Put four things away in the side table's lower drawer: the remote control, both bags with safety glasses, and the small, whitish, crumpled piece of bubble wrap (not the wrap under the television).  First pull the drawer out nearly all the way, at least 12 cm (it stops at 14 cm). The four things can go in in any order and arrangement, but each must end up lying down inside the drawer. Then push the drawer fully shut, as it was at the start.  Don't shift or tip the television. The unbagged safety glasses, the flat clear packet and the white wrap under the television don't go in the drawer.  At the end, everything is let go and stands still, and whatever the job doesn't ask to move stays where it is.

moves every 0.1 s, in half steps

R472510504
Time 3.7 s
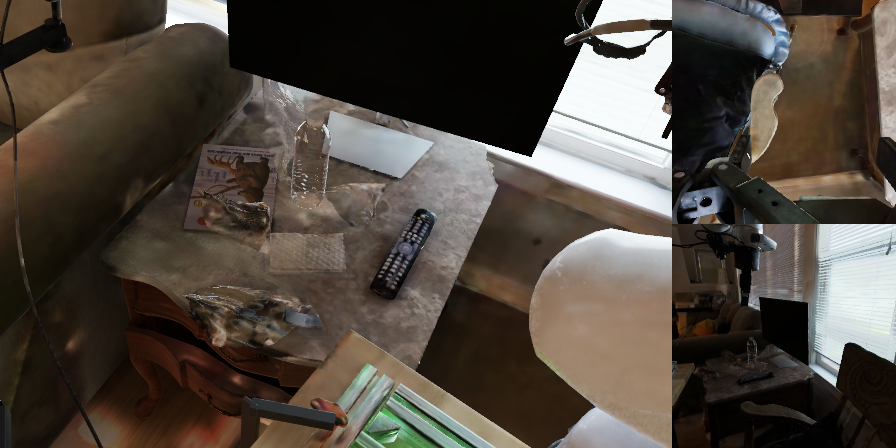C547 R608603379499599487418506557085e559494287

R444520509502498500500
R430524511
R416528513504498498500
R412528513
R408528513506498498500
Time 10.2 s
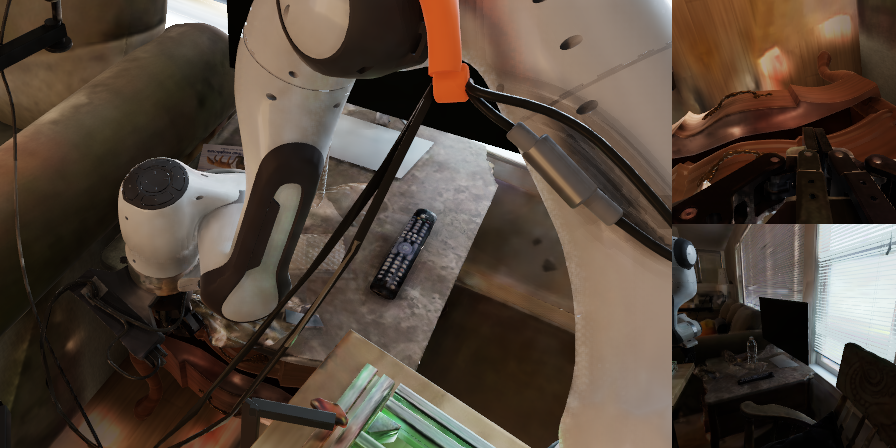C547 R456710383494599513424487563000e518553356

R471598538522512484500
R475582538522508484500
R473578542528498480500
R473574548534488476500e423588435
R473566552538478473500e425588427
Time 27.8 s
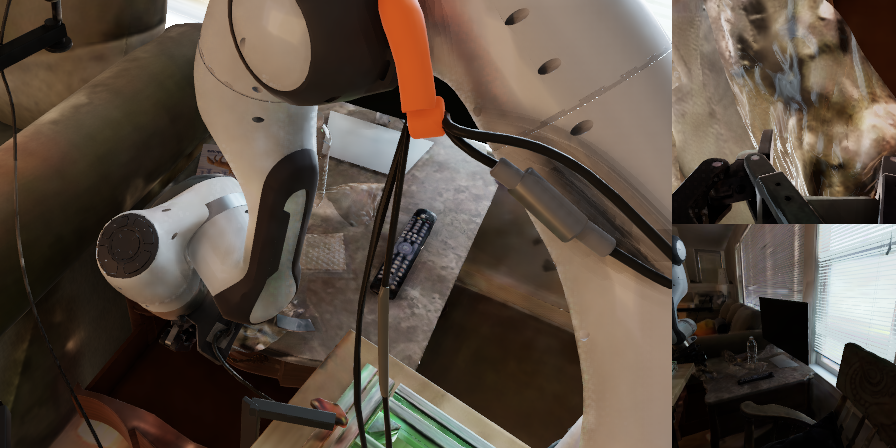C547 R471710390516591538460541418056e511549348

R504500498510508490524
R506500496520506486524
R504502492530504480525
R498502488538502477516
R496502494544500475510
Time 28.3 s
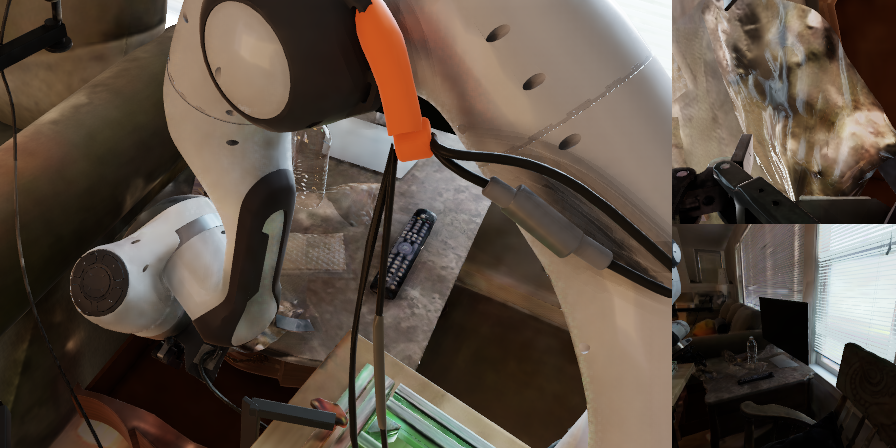C547 R471711387524585547461553424083e506552344

R496502502546500475500
R502502514544500477500
R506502522540500479500
R508500524528500486500
R508496524518500490500
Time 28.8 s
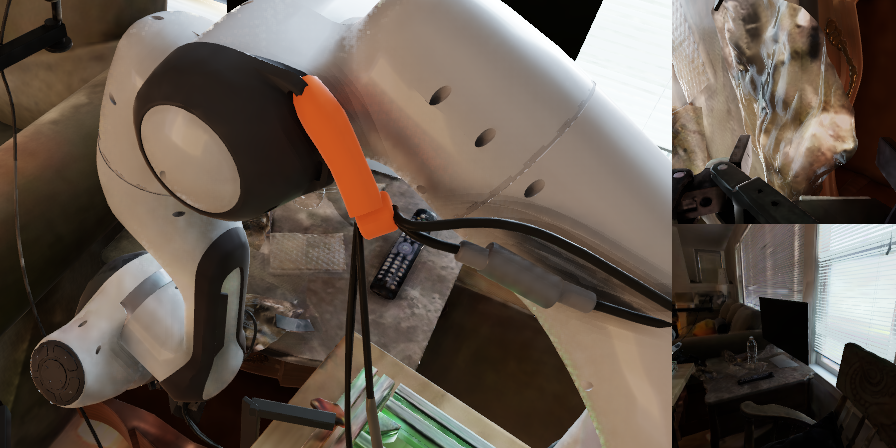C547 R471713386531571564469571437085e497559335

R508492522512502494500
R508488520508502494500
R508486516508502494500
R508486512506502494500
R506490506506500496500
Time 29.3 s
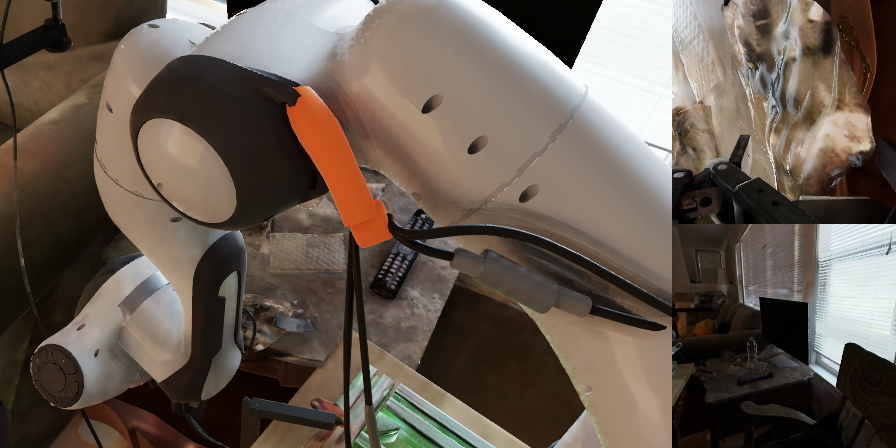C547 R471712389532568566469573439085e497560334

R504492502
R504496498
R504498496
R504498496
R504500498
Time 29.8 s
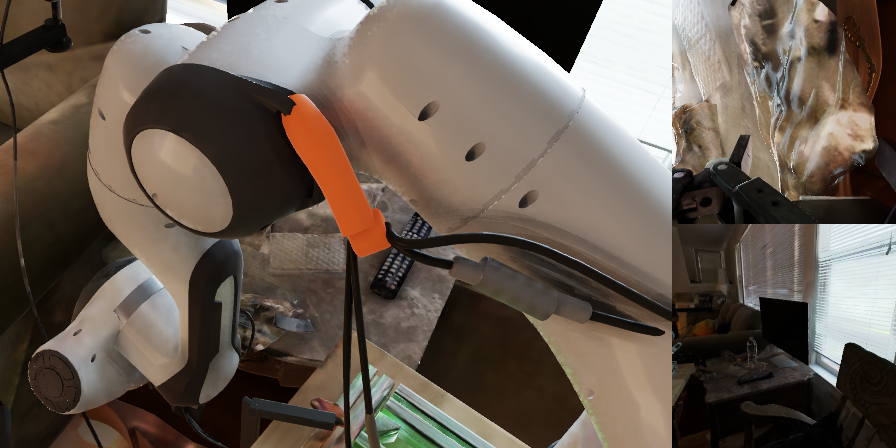C547 R471712389533566567470575441085e496560333

hold
hold
hold
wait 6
R502500506
R506500514
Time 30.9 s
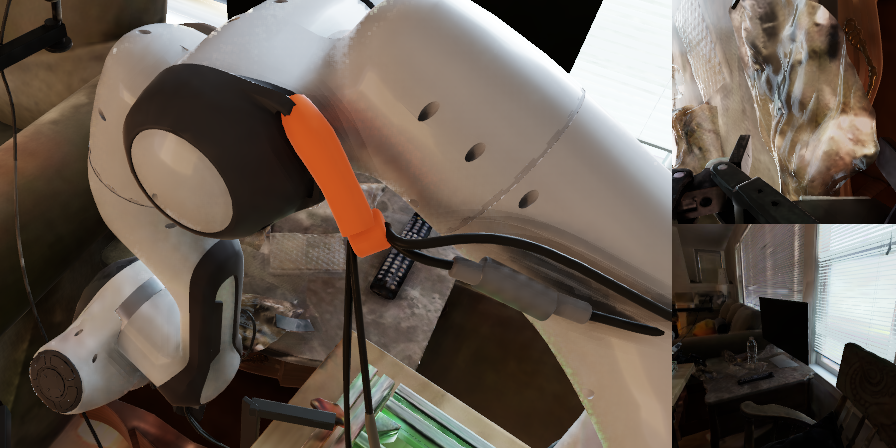C547 R472712389533566567470575441085e496560333

R506500514
R504500512
R500502506498500500460
R498502504498500500460
R496502502498500500460
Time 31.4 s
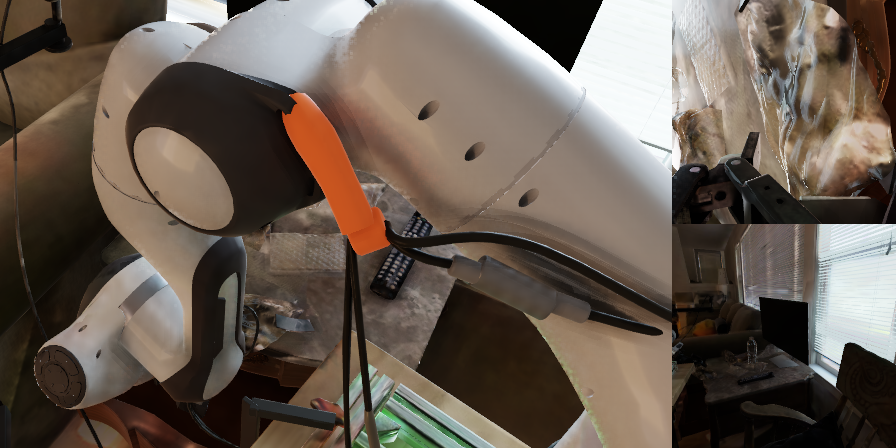C547 R473712391534566567470575441069e496560333

R496502502498500500460
R496502500498498500460
R494502500498498500460
R494500500498498500460
R496500502498498500460
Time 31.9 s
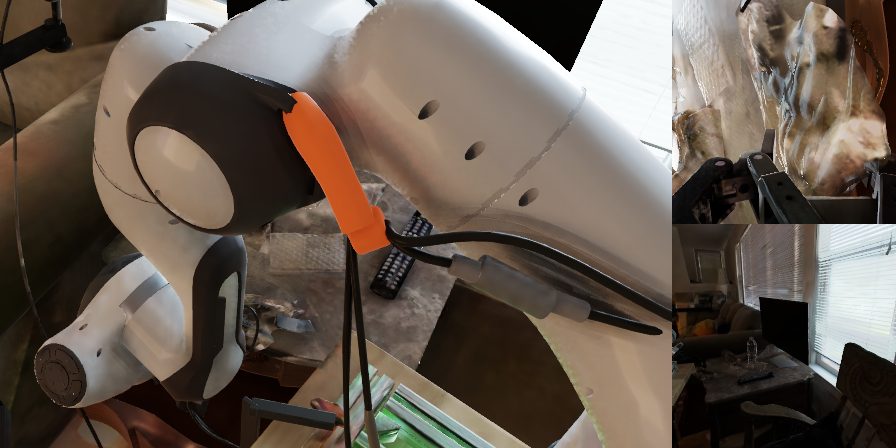C547 R473712391534566567470575441053e496560334

R496500502498500500460
hold
hold
hold
R500502496
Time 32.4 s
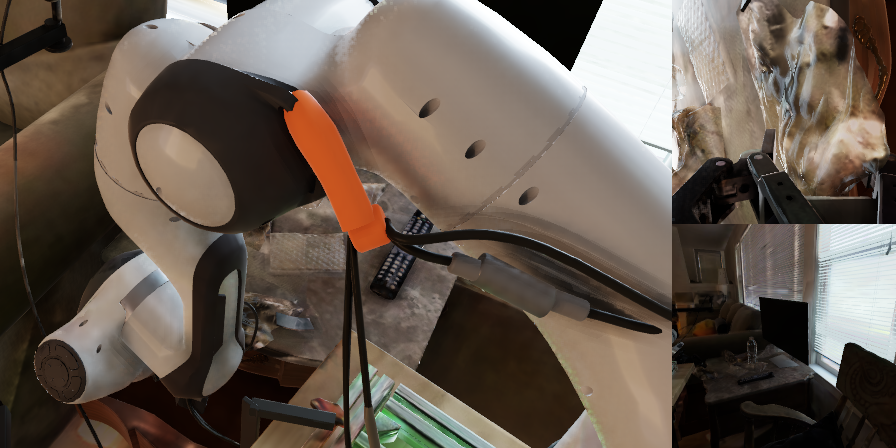C547 R472712391534567566470575440053e497559334

R496482484498500502490
R492462474496500502490
R487444462486500508490
R489428454476500510490
R500436466480502508490
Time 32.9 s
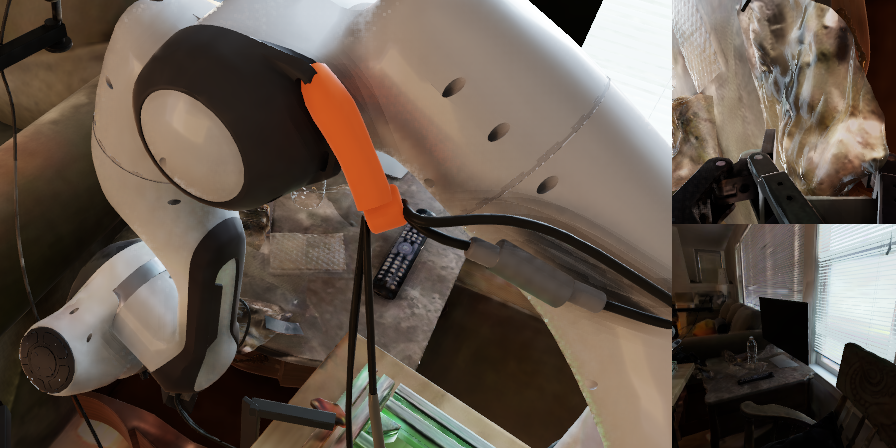C547 R468707387530572562467569435053e498555334

R512450480486502504490
R520468486494502500490
R522486486
R520494486
R516494488
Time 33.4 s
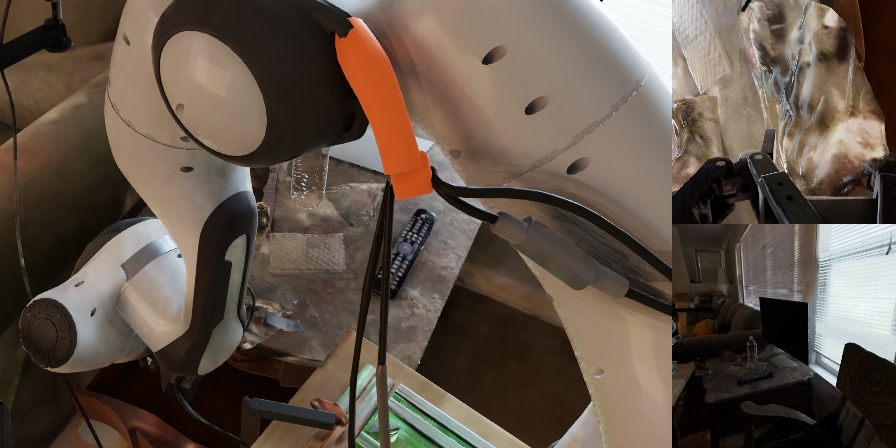C547 R469703385529576559466566432053e501548335

R510492492
R506490498
R502492500
R500494502
hold
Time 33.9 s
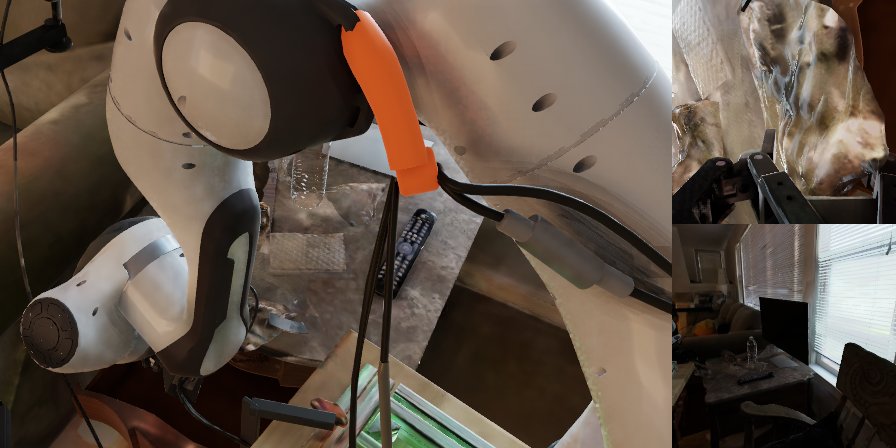C547 R470702384530576558466565432053e502547335

hold
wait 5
R498504484488506502490
R496508466476510504490
R487514442462512511490
R481518428452510515490
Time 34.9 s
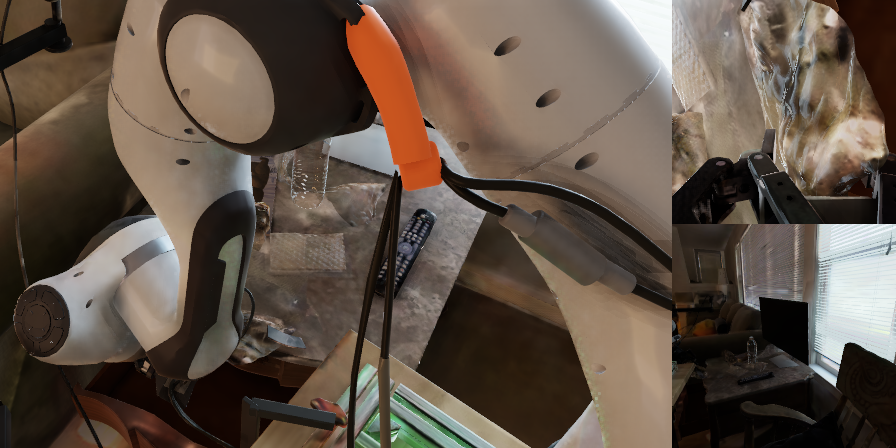C547 R469704379531581549461558428053e503547337

R479524428448504521490
R479528430448498523490
R479540440450488527490
R477548448454478527490
R477560458462470527490
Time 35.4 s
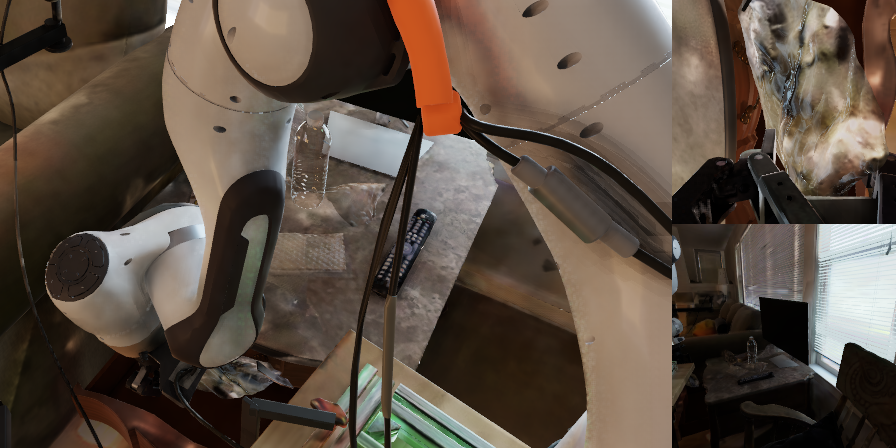C547 R466709368518595525459530414053e509547345

R476572466468464526490
R478582476476462524490
R478588488482460522490
R480592502490462518490
R480592510494464514490
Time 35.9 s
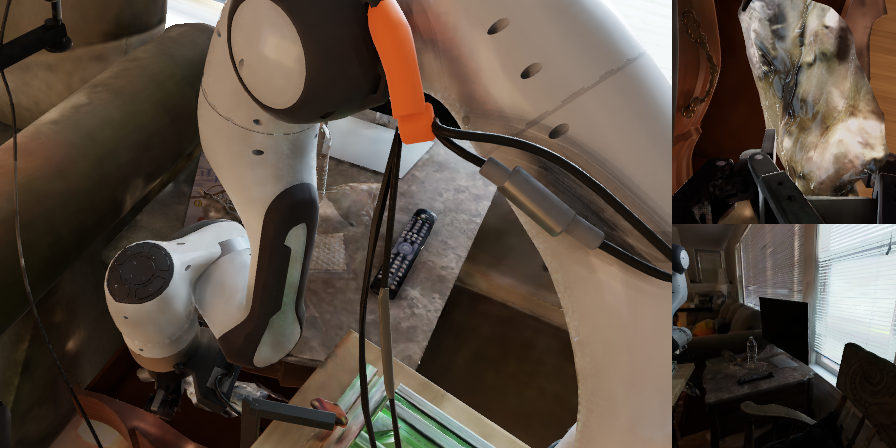C547 R465721364503599515477515404053e511557351

R482592518498468512490
R484592522502470510490
R486590528506472506490
R490590530510476502490
R490588532514482500490
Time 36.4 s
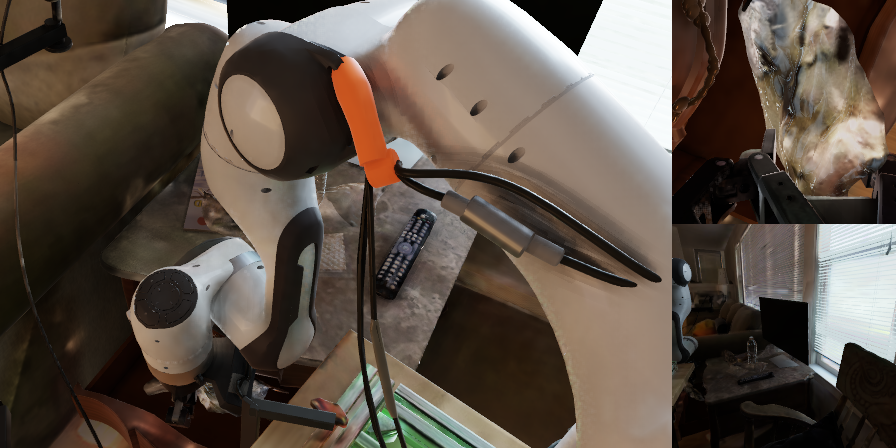C547 R466735369500598518493518402053e509570352

R492584534518486500490
R495582542524490498490
R499580548528492496490
R499576552532494494490
R501574552536496494490e484582470
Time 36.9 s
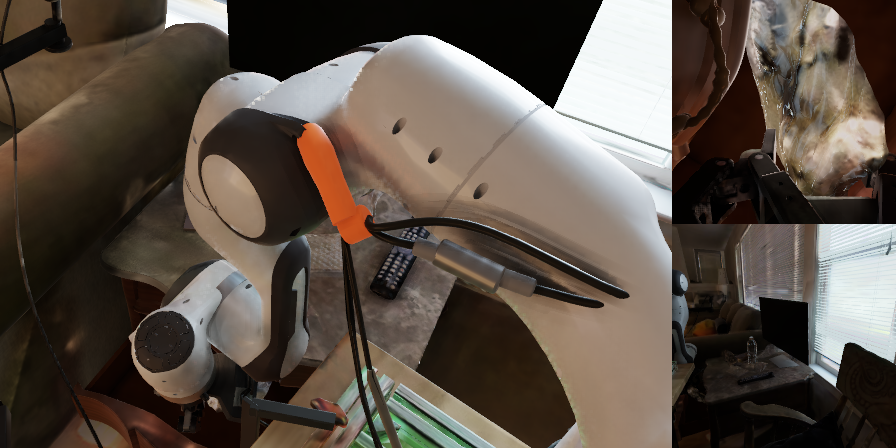C547 R468746376504595532500532405052e505582347

R501572554540496493490
R501568552540496493490
R497556540530498496490
R494552534526496498490
R494548530522496498490
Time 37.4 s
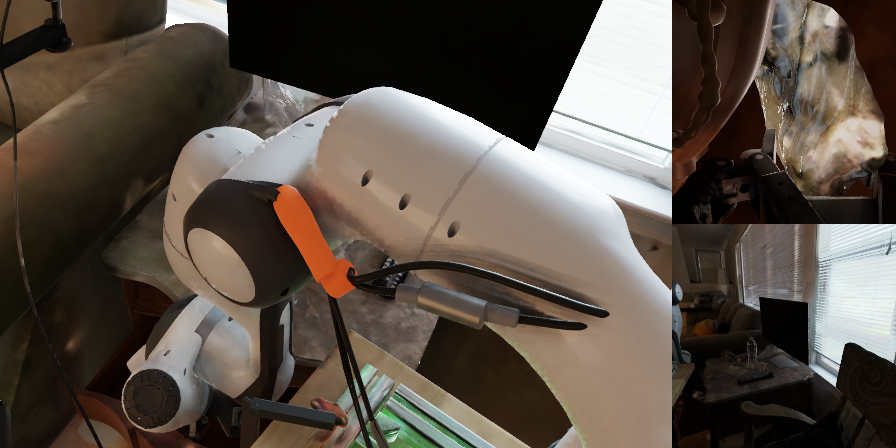C547 R470754383509586550504550414052e502592342

R496546528520494498490
R498544524518496498490
R496536516512496500490
R496534512510498500490
R498532512510498500490
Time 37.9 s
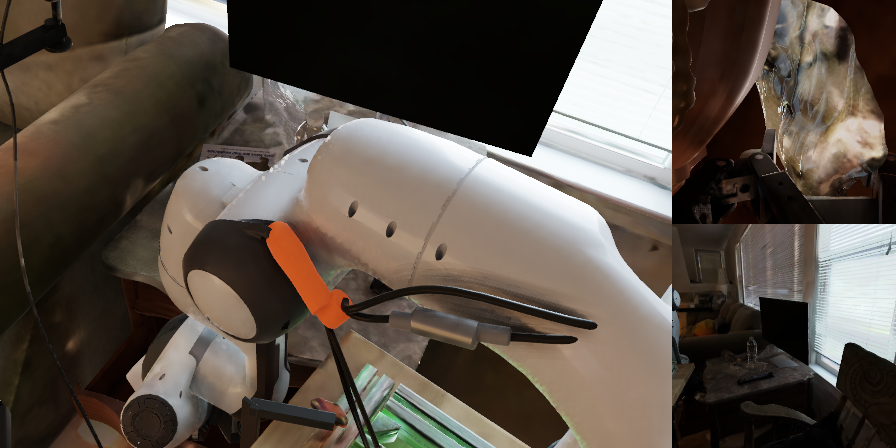C547 R470758386510581558507557418052e502598339

R500532514512498498490
R500534514512496498490
R500534512510496498490
R500530508508498498516
R500526504504498500516
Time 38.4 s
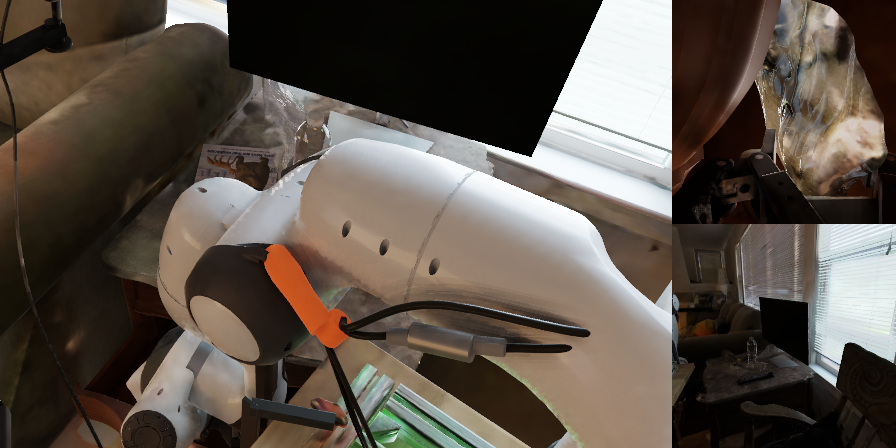C547 R470761388510578562509561422055e502602337

R500522504502500500516
R502518502502500500511
R502516502
R504516500
R504516500
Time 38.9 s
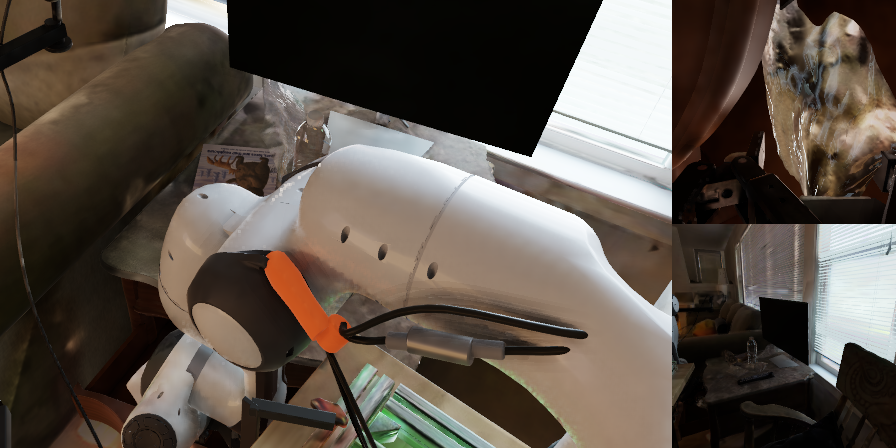C547 R470762388510577563509562422068e502603336

R502512500
R500508500
hold
hold
hold
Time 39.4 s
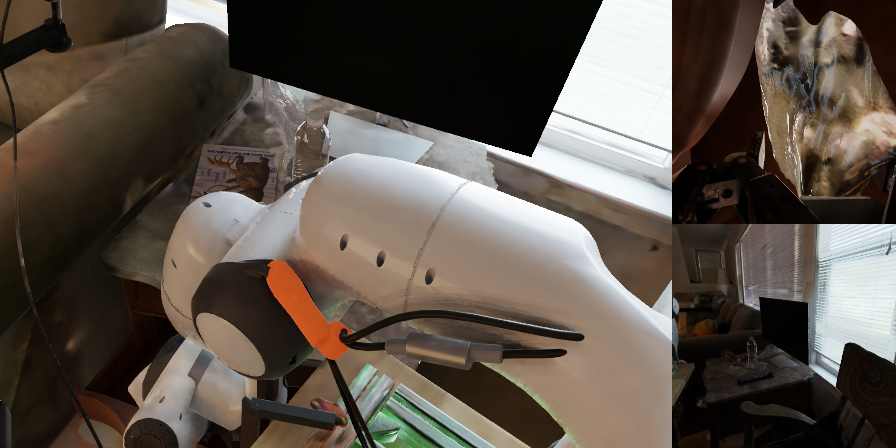C547 R470763388510577563510562423068e503606336

hold
hold
hold
hold
hold
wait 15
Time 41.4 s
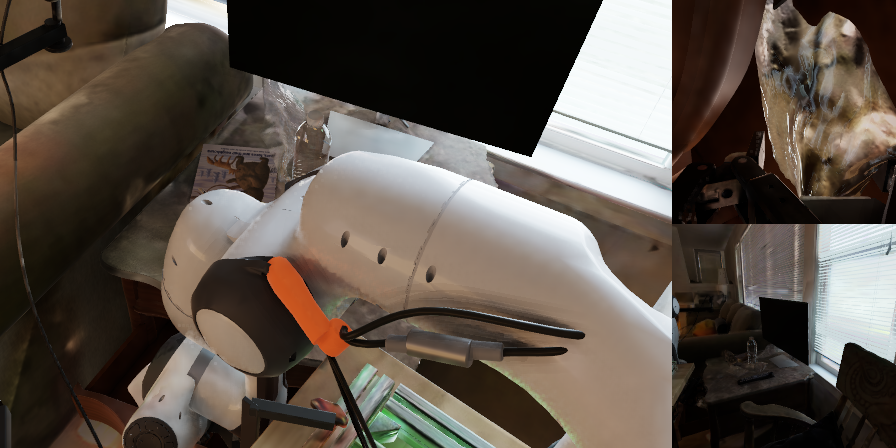C547 R470763388510577563509562422068e503605336

hold
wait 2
R494474488494496498500
R490446474488492498500
R487422462474484496500
R487408452462478497500
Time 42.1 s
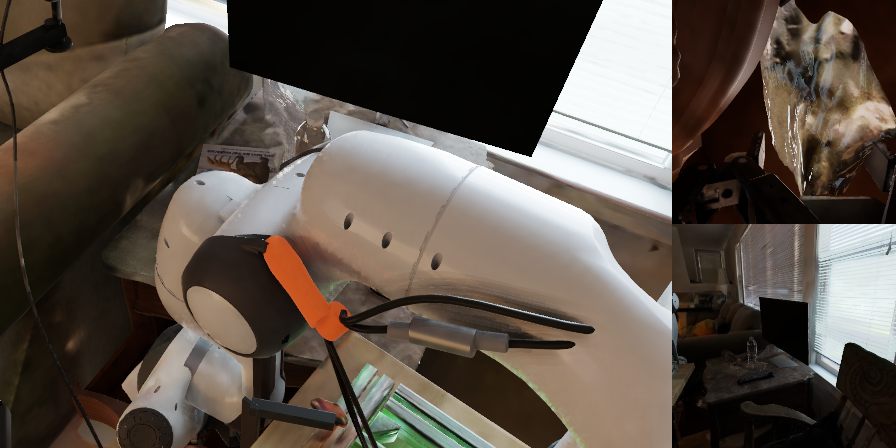C547 R468758385509581558514557419068e502598338

R493396446452478499500
R501390442448482499500
R509384442448496507500
R511382442450510511500
R513386450456526517500
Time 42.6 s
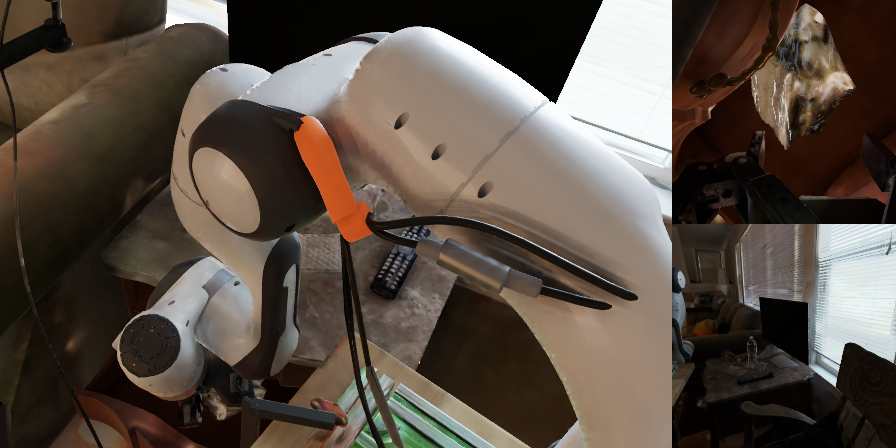C547 R466739376504594533516532407068e505576347

R513392458464534516500
R518402468470542518500
R518410476474546516500e557414537
R522418486478550516500e556424533
R522424492480552516500
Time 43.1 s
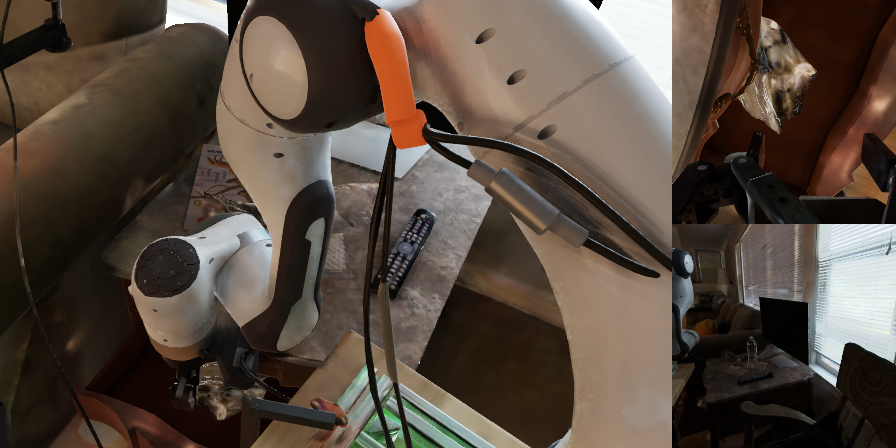C547 R469723372501599516489516402068e514559355

R526428500482554516500
R526432506484556514500
R528436510488558512500
R530438514488560512500
R534442518490560510500
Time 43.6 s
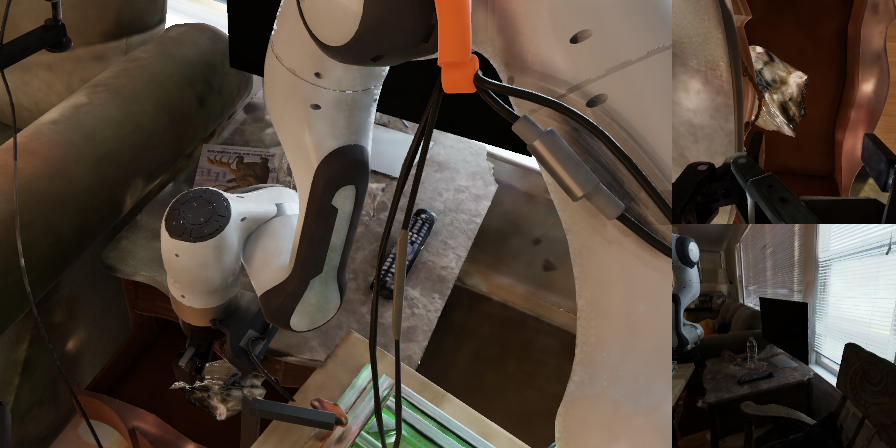C547 R475712374499600508457507410068e523549358

R536444520490560510500
R540446525492560510505
R544446529494560510505
R548450533496562508500
R552450535496562508500
